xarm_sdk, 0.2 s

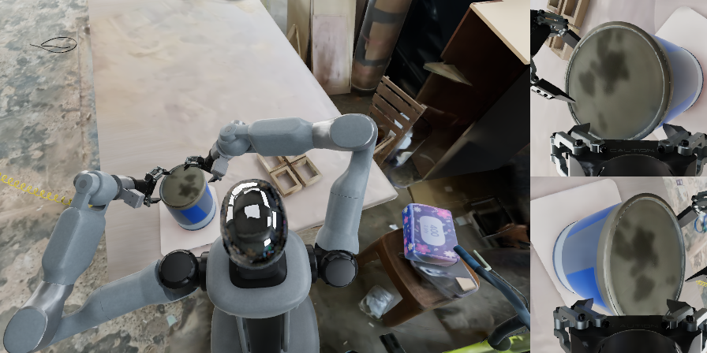R 388 217 1012, 10 58 -81, 21 78 58, 100. L 350 322 1014, 45 -36 -81, -68 45 -58, 101. Camera -190 -9 1937, 52 -3 -86, -7 -100 -1
right.set_servo_cartesian([387.7, 216.9, 1012.1, 144.2, -2.5, 166.7])
right.set_gripper_position(846)
left.set_servo_cartesian([350.5, 322.5, 1014.0, -144.6, -2.4, -125.1])
left.set_gripper_position(850)

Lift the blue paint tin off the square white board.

right.set_servo_cartesian([386.1, 219.1, 1012.0, 144.3, -2.3, 166.8])
right.set_gripper_position(850)
left.set_servo_cartesian([350.3, 318.5, 1012.0, -144.8, -2.7, -125.2])
